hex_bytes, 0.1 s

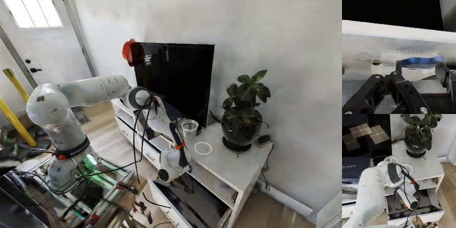R 50 883 674, 41 64 65, -84 -2 55, 52. Camera 1227, -4 53 85, 100 8 0

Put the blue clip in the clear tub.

7FA82D70D7B28B6822DA6
